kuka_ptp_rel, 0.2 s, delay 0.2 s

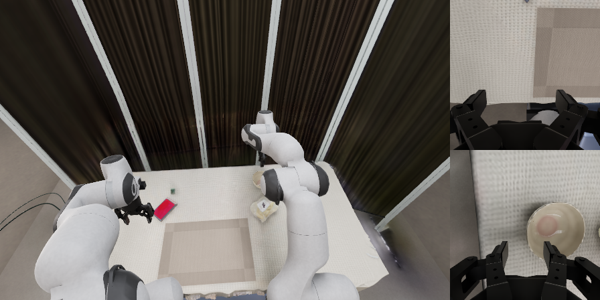R joints 0 47 0 -71 0 108 46, 710 -253 130, -17 0 -99, -99 2 17, 46. L joints 17 -27 -2 -151 2 113 -30, 317 350 257, -20 0 -98, 0 -100 0, 85. Camera -109 -19 1086, 70 -2 -71, -6 -100 -4

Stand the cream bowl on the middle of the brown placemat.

R: PTP_REL {A1 0.05, A2 0.39, A3 0.01, A4 0.55, A5 0.00, A6 -0.14, A7 0.05}
R: GRIP(45.6)
L: PTP_REL {A1 0.00, A2 -0.01, A3 -0.01, A4 0.11, A5 -0.01, A6 -0.07, A7 -0.01}
L: GRIP(85.0)
